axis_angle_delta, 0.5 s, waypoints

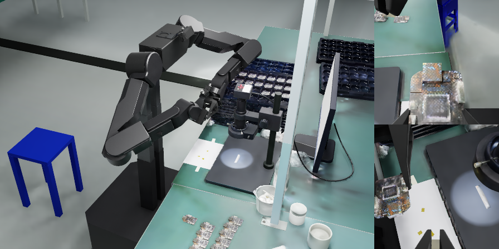R 355 -123 258, 18 72 -67, 96 -28 -4, 6. L 320 -40 211, -1 -89 -46, -100 1 -1, 35. Base. Camera 963 -1567 1295, -36 74 -56, 90 43 0

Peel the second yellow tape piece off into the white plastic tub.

right position: 5.4 -7.4 -2.4; rotation: -0.15 0.11 -0.98 26.2; gripper: 0.0
left position: 0.0 0.0 0.0; gripper: 0.0
base: 0.0 0.0 0.0
